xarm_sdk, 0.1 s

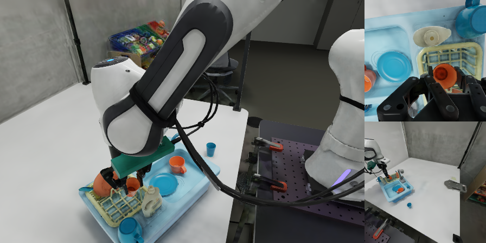R 536 235 168, -2 4 -100, 55 83 2, 41. Camera 289 549 640, 26 -78 -57, -95 -32 0
arm.set_servo_cartesian([536.0, 235.3, 167.5, 178.7, -2.0, 146.7])
arm.set_gripper_position(400)

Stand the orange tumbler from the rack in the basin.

arm.set_servo_cartesian([493.1, 191.8, 195.7, 179.1, -8.7, 138.8])
arm.set_gripper_position(11)
